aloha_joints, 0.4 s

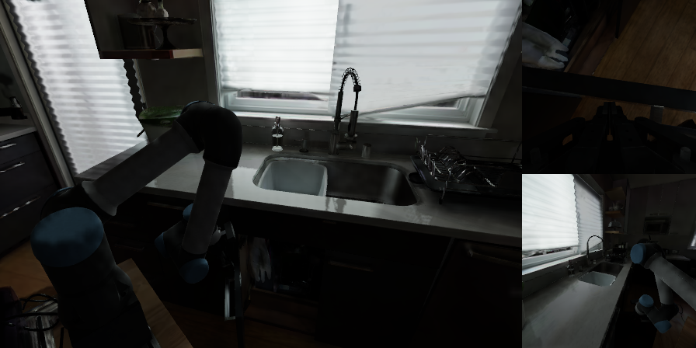R joints -187 -24 138 -223 -97 20, 411 57 -219, 30 -16 -94, -47 -88 0, 1. Camera 14 -570 549, 60 66 -46, 73 -68 -2
[-3.257, -0.418, 2.408, -3.888, -1.694, 0.350, 0.01]

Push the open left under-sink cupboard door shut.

[-3.332, -0.361, 2.368, -3.999, -1.627, 0.128, 0.00]
